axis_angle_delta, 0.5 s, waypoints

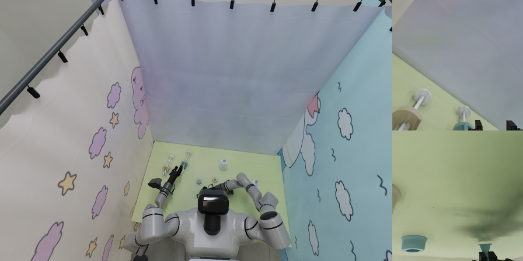R 228 59 31, -17 83 -53, -98 -19 0, 6. L 389 204 115, 92 -34 -21, -12 -75 65, 40. Camera -91 44 1321, 55 3 -84, 4 -100 -2

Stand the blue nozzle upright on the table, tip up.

right position: 0.0 0.3 -0.2; rotation: 0.87 0.49 0.04 0.4; gripper: 0.0
left position: 0.0 0.0 0.0
